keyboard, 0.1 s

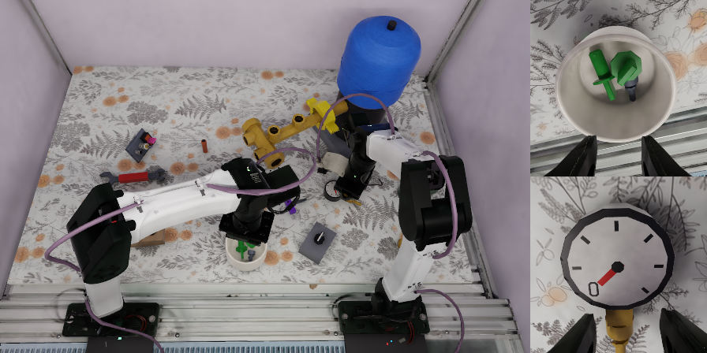R 254 919 482, 0 100 1, 49 -1 87, 38. L -7 835 317, -1 100 -1, 96 0 -27, 29. Camera 956, 3 87 49, 100 -4 0

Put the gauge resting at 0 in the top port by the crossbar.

R> f2 s1 k1 L> x1
